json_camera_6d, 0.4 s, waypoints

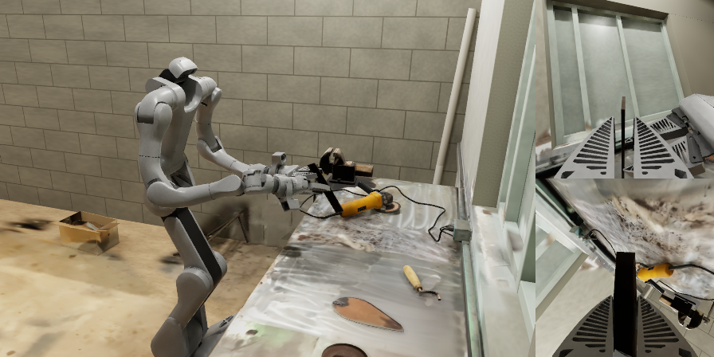R 220 46 1875, 82 9 57, -57 30 76, 38. L 196 -20 1880, 72 0 -69, -62 43 -65, 30. Camera 911, 0 -94 -34
{"right": {"position": [0.220, 0.046, 1.875], "rotation": [0.109, 0.949, -0.296, -0.569, 0.303, 0.764], "gripper": 0.038}, "left": {"position": [0.196, -0.020, 1.880], "rotation": [-0.295, -0.905, -0.308, -0.625, 0.426, -0.654], "gripper": 0.030}}

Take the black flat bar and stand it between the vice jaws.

{"right": {"position": [0.220, 0.047, 1.875], "rotation": [0.108, 0.949, -0.295, -0.568, 0.302, 0.766], "gripper": 0.000}, "left": {"position": [0.196, -0.020, 1.880], "rotation": [-0.297, -0.905, -0.305, -0.625, 0.426, -0.655], "gripper": 0.000}}
